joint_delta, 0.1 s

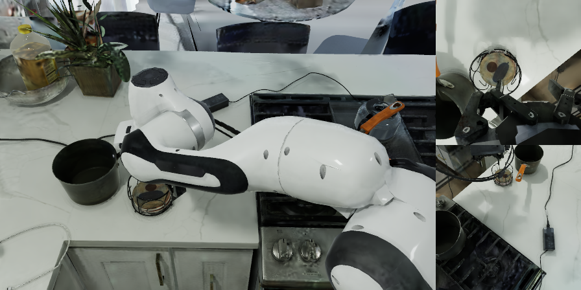R joints -2 20 8 -91 -4 115 -85, 680 53 120, 6 -1 -100, -100 -4 -6, 88. Camera 148 337 855, 53 -47 -71, -66 -75 0

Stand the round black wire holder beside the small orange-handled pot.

R494440502459515485492501
